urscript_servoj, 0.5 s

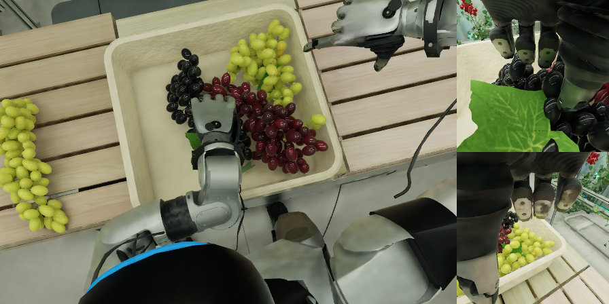R joints -29 -81 9 35 -24 -80 18, 260 -284 506, 1 -12 -99, -63 -77 9, 89, tips -18 -55 135, -19 -168 127, 3 -89 86, 15 -87 85, 32 -94 83. L joints -53 8 -84 -1 82 71 -61, 266 -85 370, 4 -13 -99, 96 -29 7, 43, tips -1 79 134, -3 137 137, 9 87 86, 22 90 85, 38 96 78. Camera 89 -20 1022, 19 -8 -98, -38 -93 0
servoj([-0.5075, -1.4054, 0.1573, 0.6150, -0.4238, -1.3975, 0.3107]) # right
rq_move(10) # right
set_thumb([-0.018, -0.055, 0.135]) # right
set_index([-0.019, -0.168, 0.127]) # right
set_middle([0.003, -0.089, 0.086]) # right
set_ring([0.015, -0.087, 0.085]) # right
set_little([0.032, -0.094, 0.083]) # right
servoj([-0.9211, 0.1321, -1.4596, -0.0224, 1.4333, 1.2326, -1.0654]) # left
rq_move(138) # left
set_thumb([-0.001, 0.079, 0.134]) # left
set_index([-0.003, 0.137, 0.137]) # left
set_middle([0.009, 0.087, 0.086]) # left
set_ring([0.022, 0.090, 0.085]) # left
set_little([0.038, 0.096, 0.078]) # left

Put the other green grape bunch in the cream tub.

rq_move(0) # right
set_thumb([-0.018, -0.056, 0.135]) # right
servoj([-0.9171, 0.1246, -1.4636, -0.0195, 1.4383, 1.2353, -1.0740]) # left
rq_move(76) # left
set_thumb([-0.005, 0.066, 0.136]) # left
set_index([-0.005, 0.144, 0.136]) # left
